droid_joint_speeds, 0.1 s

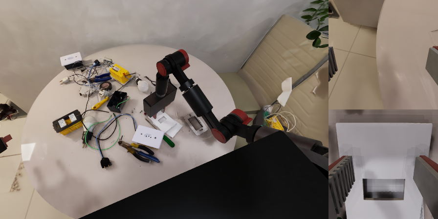R joints 142 -99 -104 -67 7 113 -1, 494 -157 41, 11 4 -99, 35 -94 0, 44. L joints -91 -81 96 -132 -3 83 -11, 541 448 131, 76 -1 -65, -1 -100 1, 70. Torso joints 554. Base. Head -22 55. Camera 104 -25 658, 53 -22 -82, -38 -93 0

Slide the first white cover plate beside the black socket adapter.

[-0.12, 0.03, -0.02, -0.12, 0.01, -0.10, -0.02, 0.37, 0.00, 0.00, 0.00, 0.00, 0.00, 0.00, 0.00, 0.00, 0.000, 0.000, 0.000, 0.00, 0.00, 0.00]
